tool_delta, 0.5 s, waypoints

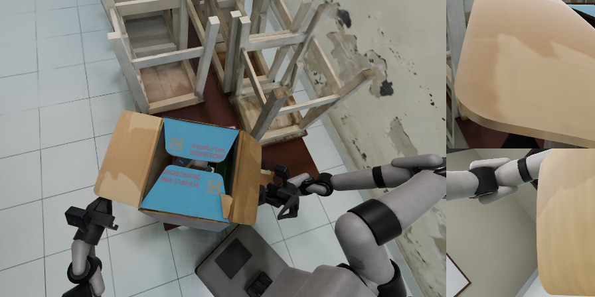R 195 688 91, -74 -37 -56, -65 62 44, 89. L -247 648 130, 24 9 97, 97 -2 -24, 0. Base. Camera 1068, 9 92 38, 100 -9 0

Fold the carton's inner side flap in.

R508464505496491452501 L500500500 B500500500
